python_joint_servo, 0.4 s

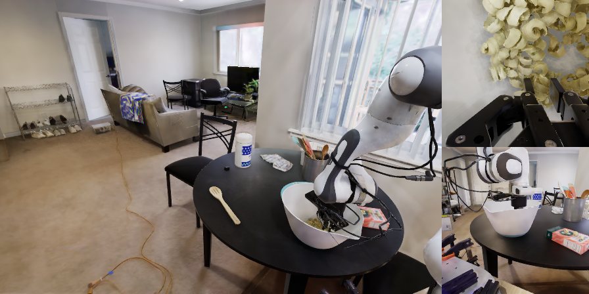R joints -6 19 -5 -150 9 170 68, 410 -95 35, -1 0 -100, 100 7 -1, 24. Camera -98 523 706, 87 -26 -41, -29 -96 1
arm.servo_j([-0.109, 0.339, -0.085, -2.618, 0.153, 2.959, 1.182])
arm.gripper.move(0.024)

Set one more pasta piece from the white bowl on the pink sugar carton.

pass
